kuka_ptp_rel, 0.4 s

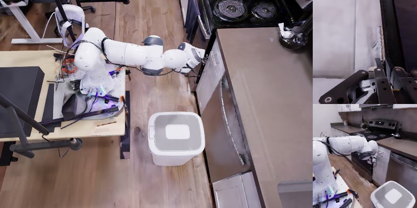R joints -13 89 43 -64 -138 163 90, 767 276 -281, 69 22 -69, -30 95 0, 10. Camera 279 -743 989, 5 45 -89, 100 -7 2

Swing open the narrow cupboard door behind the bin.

PTP_REL {A1 -2.65, A2 -6.30, A3 -6.73, A4 -8.11, A5 6.03, A6 12.25, A7 -11.22}
GRIP(0.0)
